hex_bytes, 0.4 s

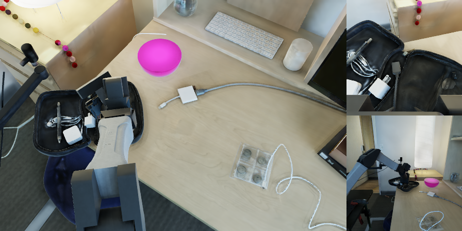R -194 737 416, -49 67 55, 74 -1 67, 33. Camera 774, 0 87 50, 100 0 0

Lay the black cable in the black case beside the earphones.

80F8037FA7EA7FF7FD8E3
